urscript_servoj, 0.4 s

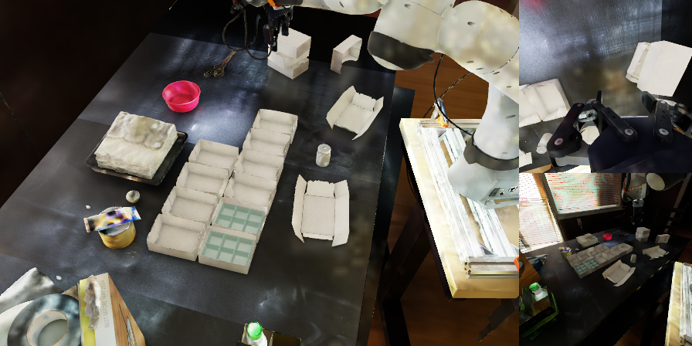R joints 16 58 -72 -95 50 113 144, 505 -441 185, -7 -12 -99, -48 -86 14, 71. Camera 580 717 916, -1 -65 -76, -100 1 0
servoj([0.2735, 1.0121, -1.2504, -1.6650, 0.8697, 1.9754, 2.5091])
rq_move(49)

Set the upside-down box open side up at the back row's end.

servoj([0.1682, 0.8309, -1.1451, -1.9918, 1.4465, 2.4750, 2.0267])
rq_move(0)
